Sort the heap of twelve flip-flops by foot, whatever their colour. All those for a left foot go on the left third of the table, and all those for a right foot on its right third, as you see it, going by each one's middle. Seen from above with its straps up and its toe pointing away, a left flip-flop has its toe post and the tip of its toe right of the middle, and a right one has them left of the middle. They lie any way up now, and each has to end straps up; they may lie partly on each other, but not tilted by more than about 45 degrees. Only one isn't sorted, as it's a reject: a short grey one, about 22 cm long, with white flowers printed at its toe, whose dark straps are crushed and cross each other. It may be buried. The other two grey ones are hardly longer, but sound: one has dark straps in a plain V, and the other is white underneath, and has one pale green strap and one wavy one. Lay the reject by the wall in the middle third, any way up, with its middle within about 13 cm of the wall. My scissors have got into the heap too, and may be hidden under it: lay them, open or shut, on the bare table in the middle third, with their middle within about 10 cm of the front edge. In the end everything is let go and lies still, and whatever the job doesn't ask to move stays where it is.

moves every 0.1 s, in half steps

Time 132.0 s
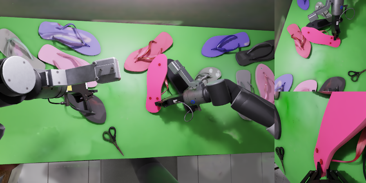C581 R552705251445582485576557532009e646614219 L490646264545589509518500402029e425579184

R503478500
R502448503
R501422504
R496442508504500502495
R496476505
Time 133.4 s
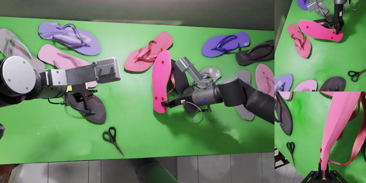C581 R554690251445583486576556533004e653609218 L490646264545589509518500402029e425579184

R522456509510492497497
R526460508518484494497
R533466510525478490497
R539474508527476489497
R542480505525476490497
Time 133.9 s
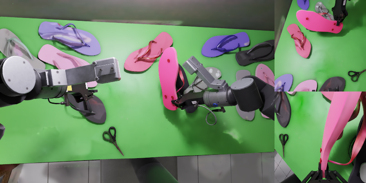C581 R562682253453588494572542555004e658602216 L490646264545589509518500402029e425579184

R544488504525476490497
R546492505525476490497e525462490
R548496503524476489497e524460489
R549498508526476488497
R546500507525476490497
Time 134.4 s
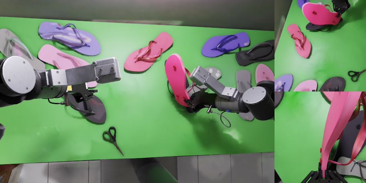C581 R574681255462592506559519578004e665594212 L490646264545589509518500402029e425579184

R546502505525476490497
R548504503525478490497
R545504503525478490497
R548504503524478489497
R548502503524476489497
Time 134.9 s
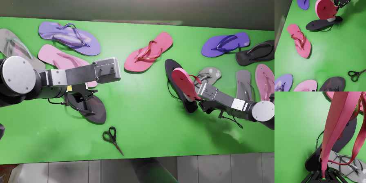C581 R586682257468592521540493591004e670588204 L490646264545589509518500402029e425579184

R548504503524476489497
R548504503524478489497
R547504502525478490497
R547504502525478490497
R550506502523478490497
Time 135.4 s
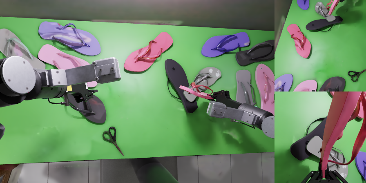C581 R597683259469588536517467593004e675583195 L490646264545589509518500402029e425579184

R548506503523478490497
R551506504524478489497
R552508503524480489497
R554510501524480489497
R552510503524478489497
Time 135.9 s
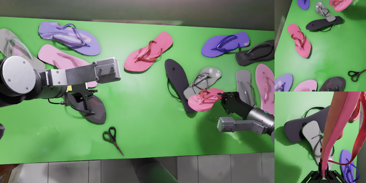C581 R608683260467580550493445583004e677579186 L490646264545589509518500402029e425579184

R555510503524478489497
R555510503524480489497
R554512501524480489497
R552512503524478489497
R554516501523480487497
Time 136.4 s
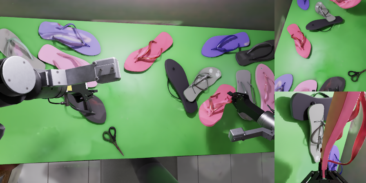C581 R620684262462570561470428563004e678577181 L490646264545589509518500402029e425579184

R552518503523480487497
R548522501524478489497
R547526502524478489497
R537536499523476490497
R530540500524476489497
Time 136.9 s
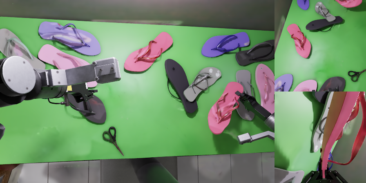C581 R631689263454557568452420536004e677580184 L490646264545589509518500402029e425579184

R519548498523476487497
R508552497523476487497
R500550497517484492497
R498548494508490497497e486544521
R498538494502494499497e489536509
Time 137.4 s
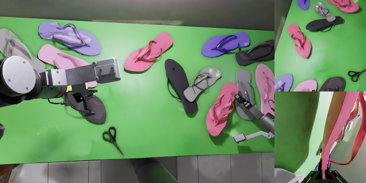C581 R633700263448550569443420516004e674590192 L490646264545589509518500402029e425579184

R499534496
R498520497500500500527
R496506501500500500527
R500500503502500499519
hold
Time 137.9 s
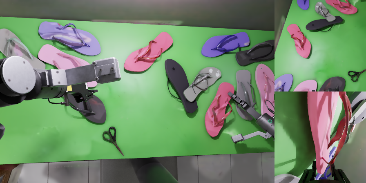C581 R633703263448551569442420516029e673593193 L490646264545589509518500402029e425579184

hold
hold
hold
R513496480
R529492460
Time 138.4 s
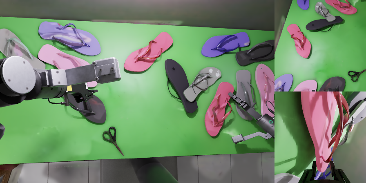C581 R634702261447550569443419515029e674591192 L490646264545589509518500402029e425579184

R539482452
R535470458
R522452473
R515442486
R512436496
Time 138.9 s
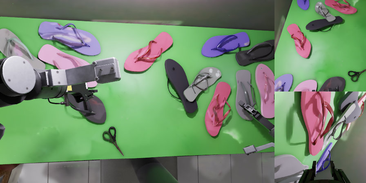C581 R639692253447551568442420515029e677582184 L490646264545589509518500402029e425579184

R510434500
R507458502
R505484504
hold
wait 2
R485478509488506504500 L518512517504514502500
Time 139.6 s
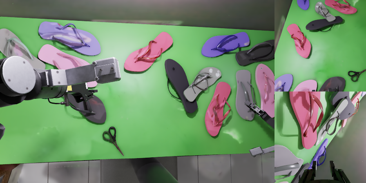C581 R639686253448552568443420518029e678576178 L491647264544589509516501401029e426580186

R468458517477512510500 L538524534509528505500
R459438529479514511500 L552528538511532504500
R460438526477514510500 L553528540512532506500
R460438526477514510500 L551530539512532506500
R460438526477514510500 L552530538511534504500
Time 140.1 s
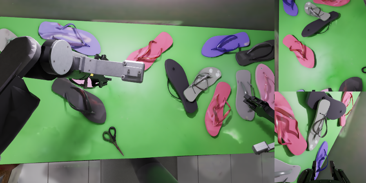C581 R630674258452564560454423545029e678569170 L503654275541591507487513402029e432588201

R460438526479514509500 L549530538510532507500
R460436526479514509500 L548530539510532507500e536506563
R463440524477512510500 L549532538510532507500e538498562
R464442522477512510500 L545532541512532509500
R472454519479514509500 L546532540513534507500
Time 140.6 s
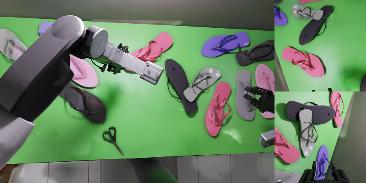C581 R621660262454573550468434568029e678568167 L515662285537593505457521412029e442591217

R479466516479514509500 L546532540513532507500
R481474512477512510500 L544532537510530507500
R480472513477512510500 L542530535510532507500e548492549
R484474515477514510500 L532524528512532506500e539482541
R484474515477514510500 L519518521513532507500
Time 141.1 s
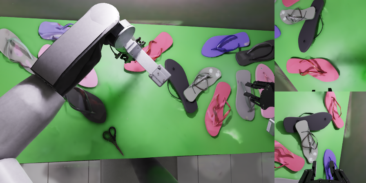C581 R616654264452579538484449585029e678571171 L525669293533594505432527432029e453591228

R485476514476514508500 L513516517512532509500
R485476514476514508500 L518514517512532509500
R484476515476512508500 L519514515513532507500
R484476515476512508500 L519516515513532507500
R481476515477514510500 L517516515510532507500
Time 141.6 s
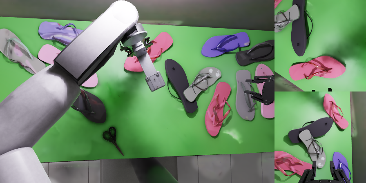C581 R612648266450583525499471596029e678574179 L530673297528596507413528459029e460591233

R481476515476514511500 L517516515510532507500e529488521
R483476513475514510500 L515516516513530507500e527490519
R482476516476514508500 L514518515513532507500
R479480516477514510500 L515518513510532507500
R478482514476514511500 L515518513512532509500
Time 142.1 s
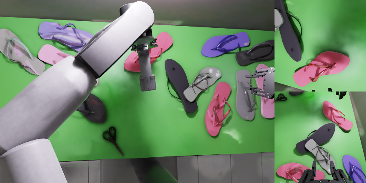C581 R608643268445583512514495599029e677576187 L534677301525596510404526490029e467590237

R478490514485508507500 L515520513513532507500
R476494518494504502500 L514522512510532507500
R483498511 L512520509510528507500
R492498506 L510518507509524505500
L508516504506520505500
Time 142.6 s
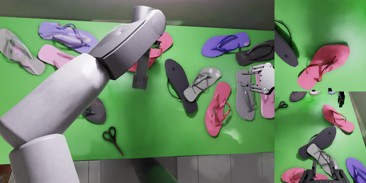C581 R604642270444582509516500599029e676578192 L538681304523596514404520517029e473590240

L502510503502510503500
L504508502
L504512505
L505514504501504502500
L504516502
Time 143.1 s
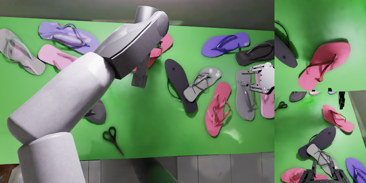C581 R604642270444582509517500599029e676578192 L539683306522596515404519522029e476591241

L502510499
L499506498
L499504498
L498504497
L498504497
L498504497
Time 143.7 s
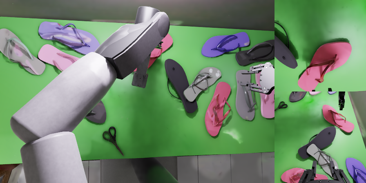C581 R604642270444582509517500599029e676578192 L539684306522596515404519522029e477592241

hold
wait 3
L504528505
L507556510
L509558505
L510542503
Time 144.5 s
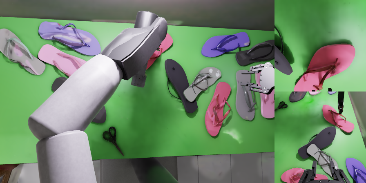C581 R604642270444582509517500599029e676578192 L540693307522597514404518522029e483596241

L508530504
L508526504
L506524505
L508522504
L504514502499500498471
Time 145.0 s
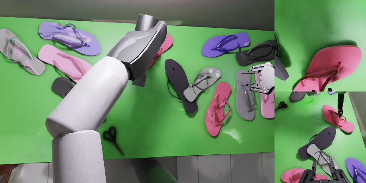C581 R604642270444582509517500599029e676578192 L542699308522596514404519522023e488599241

L503504500499500498471
L500500500500498500484
L500500500500500500491
L501500502500500500491
L501498502500500500491
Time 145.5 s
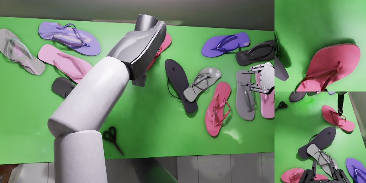C581 R604642270444582509517500599029e676578192 L542700308522596514404519522009e488599241

hold
hold
L500484500
L500470500
L502440503
L504416505
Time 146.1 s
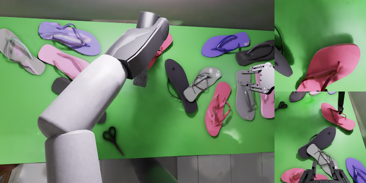C581 R604642270444582509517500599029e676578192 L542692307521597513404518522009e485596241

L503440508
L502478506
hold
hold
hold
L476492488500492500492
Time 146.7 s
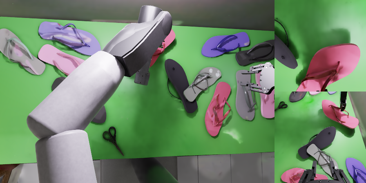C581 R604642270444582509517500599029e676578192 L541687307522597514404519521009e480593241

L449486476502484499492
L435482472502482499492
L438482469502482499492
L442480471502484499492
L440480471502484499492
